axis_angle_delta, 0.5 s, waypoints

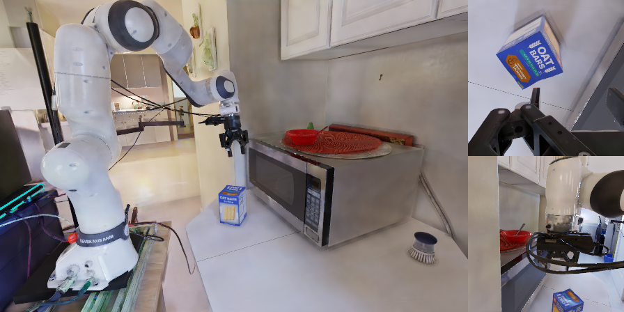R 436 326 275, 8 -20 -98, 85 52 -4, 71. Camera 287 -615 537, 14 95 -27, 99 -15 -4

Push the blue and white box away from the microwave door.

position: -3.7 1.5 -5.5; rotation: -0.93 -0.17 -0.31 14.0; gripper: 7.1
